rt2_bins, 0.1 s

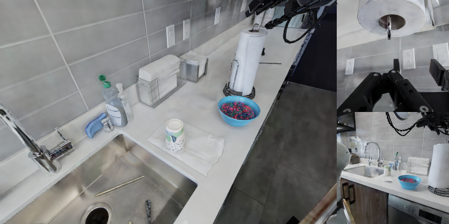R 631 -180 566, 77 -11 -62, 13 99 -1, 49. Camera 159 492 700, 67 -36 -64, -52 -86 -5

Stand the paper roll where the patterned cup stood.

0 128 128 128 128 128 128 115
